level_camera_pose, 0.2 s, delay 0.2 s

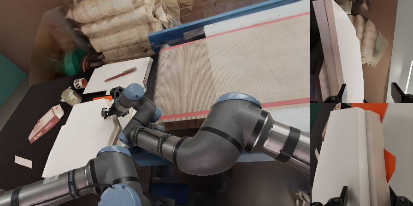R -518 687 573, -78 60 15, 62 72 31, 59. L -893 736 234, 19 -12 97, -11 -99 -10, 68. Camera 899, -27 73 63, 94 35 0
R370672393422560515562572531059 L277684309519488597489401490068

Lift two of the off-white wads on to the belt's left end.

R370672393422560515562572531018 L269689326527488596490401491068
